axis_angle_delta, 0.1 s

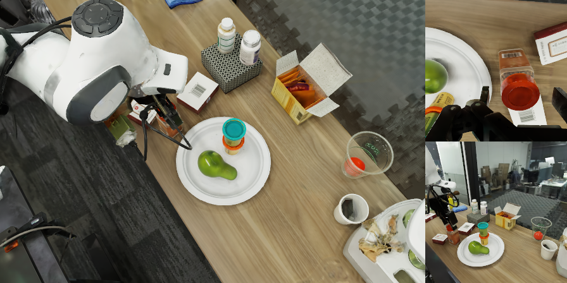R 582 158 109, 17 1 -99, -6 100 0, 70. Camera 468 -210 833, 20 32 -93, 84 -54 0

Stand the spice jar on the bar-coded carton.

position: 0.2 0.1 -0.7; rotation: 0.11 -0.77 0.62 0.2
